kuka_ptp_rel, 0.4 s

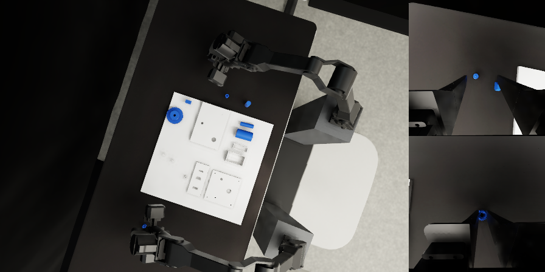R joints -3 119 79 -18 0 0, 500 -276 30, 52 -3 -85, -5 -100 1, 12. L joints 13 120 88 -26 0 -3, 504 369 61, 51 12 -85, 28 -96 3, 57. Camera 414 40 1196, 2 -4 -100, -93 -38 0

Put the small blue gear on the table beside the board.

R: PTP_REL {A1 -0.06, A2 0.13, A3 -0.41, A4 0.63, A5 -0.15, A6 -0.45}
R: GRIP(24.9)
L: GRIP(57.2)
